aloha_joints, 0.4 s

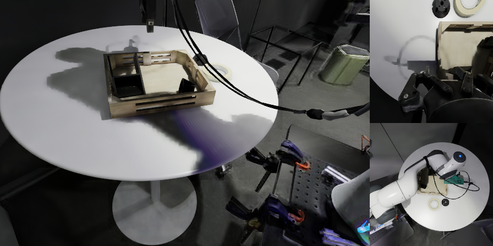R joints -14 47 6 -53 -4 101 -55, 756 -147 138, 0 0 -100, -73 68 0, 78. Camera 328 431 384, 29 -67 -69, -88 -47 9
[-0.253, 0.822, 0.110, -0.930, -0.074, 1.761, -0.966, 0.92]

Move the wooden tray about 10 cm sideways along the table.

[-0.251, 0.819, 0.114, -0.910, -0.076, 1.738, -0.972, 1.00]
